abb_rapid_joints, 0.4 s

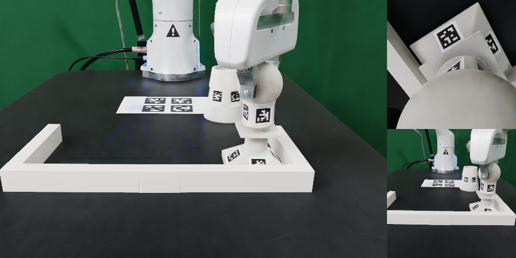R joints 20 29 -11 -115 8 144 -8, 600 99 127, 0 0 -100, -82 57 0, 60. Camera 1078 -28 240, -93 8 -35, 8 100 2
MoveAbsJ [19.8,29.0,-10.6,-114.6,8.4,143.9,-7.9], vmax, fine, tool0;
g_MoveTo 59.6;

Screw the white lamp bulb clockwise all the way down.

MoveAbsJ [28.4,30.5,-19.3,-114.2,14.8,143.1,37.1], vmax, fine, tool0;
g_MoveTo 53.1;
